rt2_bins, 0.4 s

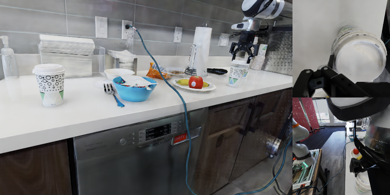R 440 -368 143, 0 2 -100, -95 31 0, 84. Camera 254 735 247, 56 -75 -35, -78 -62 9

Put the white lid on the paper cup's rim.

0 128 128 119 128 128 132 66
